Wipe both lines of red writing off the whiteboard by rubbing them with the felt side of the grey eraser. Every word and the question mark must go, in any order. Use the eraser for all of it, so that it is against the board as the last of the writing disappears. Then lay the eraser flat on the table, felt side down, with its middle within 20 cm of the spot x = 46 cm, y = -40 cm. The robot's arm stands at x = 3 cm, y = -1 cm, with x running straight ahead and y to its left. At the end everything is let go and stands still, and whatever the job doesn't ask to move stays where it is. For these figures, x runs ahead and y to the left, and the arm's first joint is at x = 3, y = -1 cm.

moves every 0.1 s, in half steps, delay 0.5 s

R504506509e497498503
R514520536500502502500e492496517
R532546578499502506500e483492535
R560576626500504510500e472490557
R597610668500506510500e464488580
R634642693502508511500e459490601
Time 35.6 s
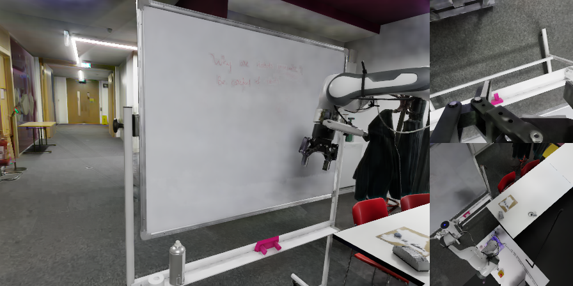C508 R593552461483598491405481474087e675491372

R605612643500504508500e468494583
R632628643502506507500e471498594
R669646642505508505500e477504603
R636612607505506503500e485504579
R686642605506508501500e489510594
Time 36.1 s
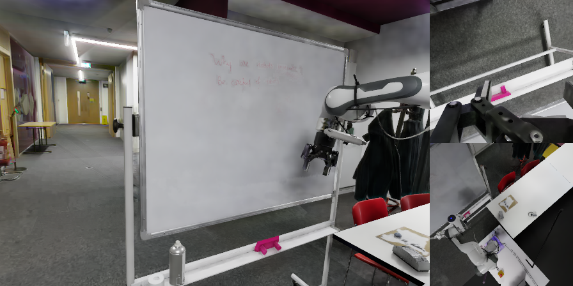C508 R605566482478597492405477478087e673490380

R730662593509510496500e495518606
R681626567509508496500e499516582
R725648547506508491500e504522594
R752654520506508485500e511530599
R695616512505504489500e511524575
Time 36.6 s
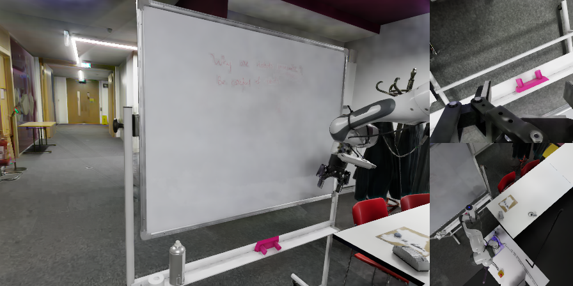C508 R634591506477597495404476484087e669490397

R722626484504504484500e517530580
R729622463502504482500e524534580
R746622438501504478500e528538579
R679588449500502484500e523530559
R658574444499500485500e523528551
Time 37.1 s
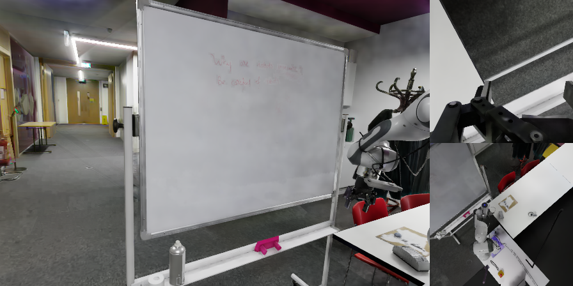C508 R678619514484599500402484490087e669494413

R620554453499498485500e517524539
R593540463500498490500e514518528
R560524475501498494500e510512517
R531510491
R512500501
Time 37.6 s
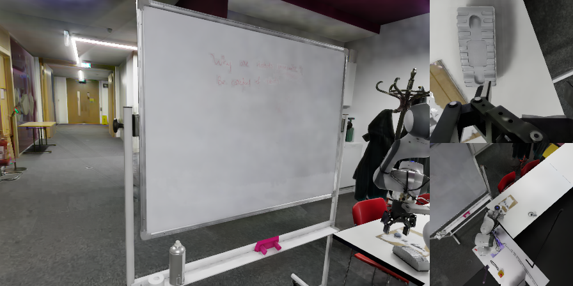C508 R717639504495600500400495493087e673499425

R505496503
R505496503
R505496503
R504496501
R504496501
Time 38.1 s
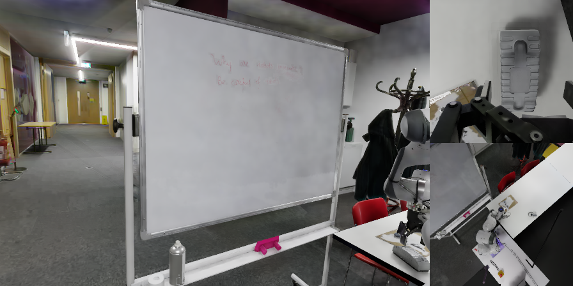C508 R728644499500600499400500493087e675502430

R502498499
hold
hold
hold
hold
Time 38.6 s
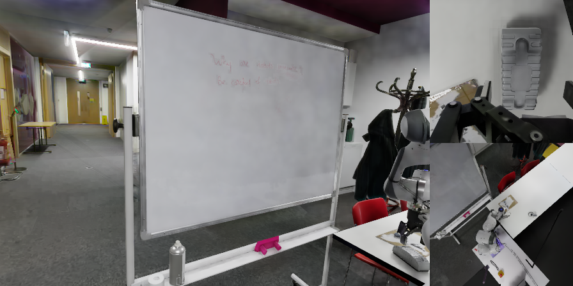C508 R729644500500600500400500492087e675502430

hold
R497516495500498500500
R498534491
R498534493
R499544496
R498548500
R500548502
R499546504
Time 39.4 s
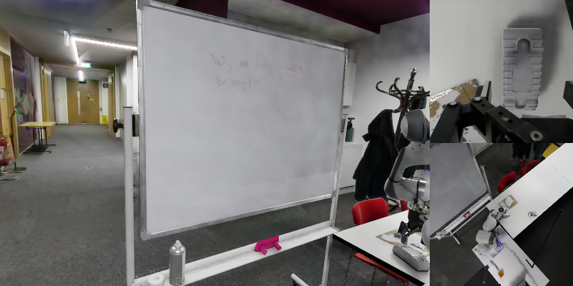C508 R729644499500600501400500492087e676502430

R501536504
R501530506
R502526509
R502528509
R502530509
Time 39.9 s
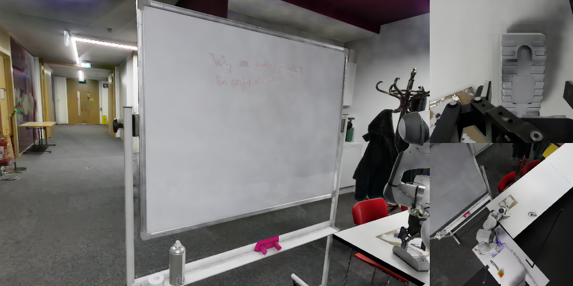C508 R729651498499600501400500492087e676504433

R502530509
R503526511
R503520513
R503514513
R503512513
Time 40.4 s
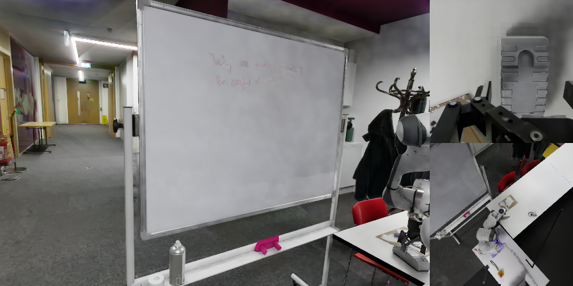C508 R729654497500600501400500492087e677506436

R503510513
R502510511
R502508507
R501506504
hold
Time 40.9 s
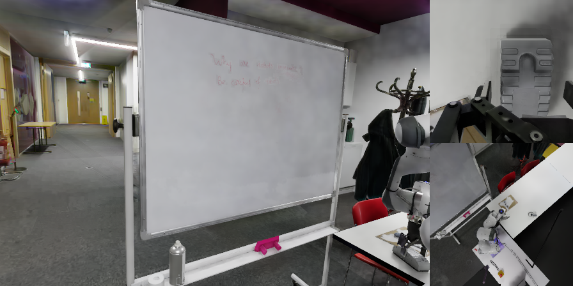C508 R729656497500600500400500492087e677507437

hold
hold
R499496498
R499496498
R499496498
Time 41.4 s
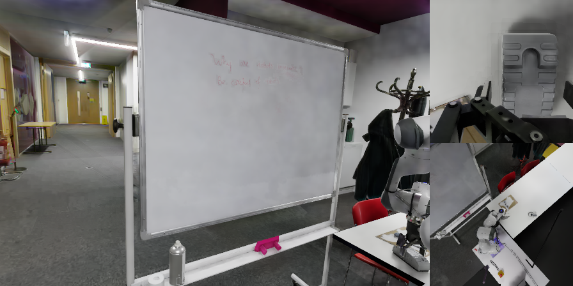C508 R729658498500600500400500491087e677509439

R497496497
R497496497
R497496497
R497496497
R497496497500498500460
R497496497500498500460
R497496497500498500460
R497498497500498500460
R497498497500500500460
R497498495500500500460
R499498498500500500460
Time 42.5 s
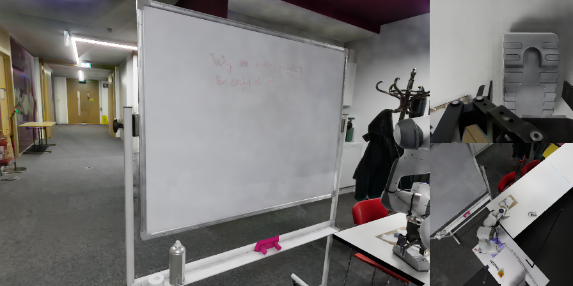C508 R729658499500600500400500491075e677509439

R499498498500500500460
hold
hold
hold
hold
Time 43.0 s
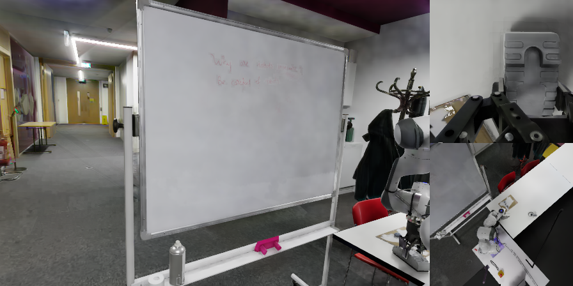C508 R729658498500600500400500491056e677509439

R500476500
R500452500
R500412500
R499380496
R495356495
R494346492498506501490
R490344489498506501490
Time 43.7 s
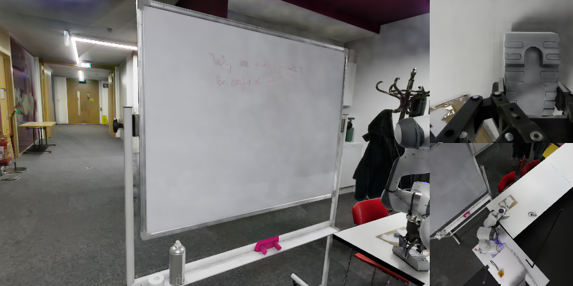C508 R729656499500600501400500490056e677506436

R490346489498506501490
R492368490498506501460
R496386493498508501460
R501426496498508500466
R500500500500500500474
